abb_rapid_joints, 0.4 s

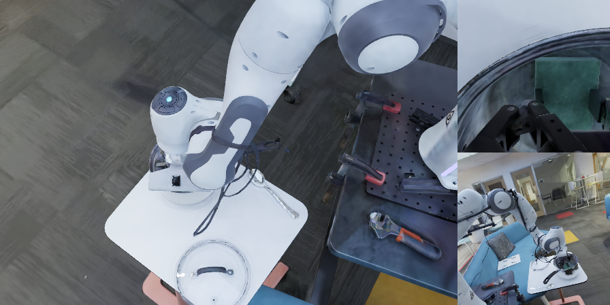R joints 22 59 -2 -102 9 159 83, 575 198 18, -1 1 -100, 95 32 0, 50. Camera 313 594 974, 17 -47 -87, -94 -34 0
MoveAbsJ [22.4,58.5,-2.5,-101.8,9.3,159.3,82.8], vmax, fine, tool0;
g_MoveTo 49.8;

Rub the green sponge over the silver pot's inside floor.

MoveAbsJ [24.4,59.0,-3.4,-101.6,9.7,159.6,84.9], vmax, fine, tool0;
g_MoveTo 9.3;
